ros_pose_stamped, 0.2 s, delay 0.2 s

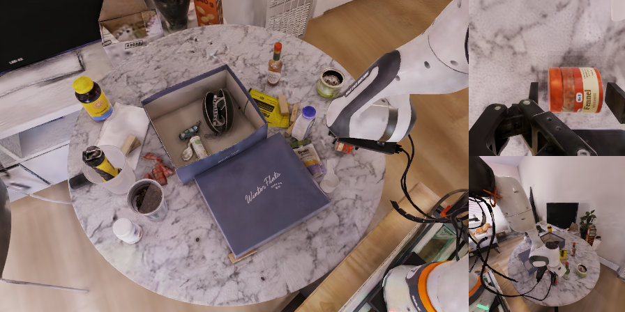R 372 -244 35, 0 1 -100, 85 53 0, 68. Camera 240 320 884, 35 -28 -89, -65 -76 -1
pose: {position: {x: 0.3716, y: -0.2444, z: 0.0351}, orientation: {x: -0.484, y: -0.875, z: -0.004, w: 0.002}}
gripper: {position: 0.0678}

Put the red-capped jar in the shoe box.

pose: {position: {x: 0.3709, y: -0.2450, z: 0.0172}, orientation: {x: -0.483, y: -0.875, z: -0.002, w: 0.000}}
gripper: {position: 0.0674}
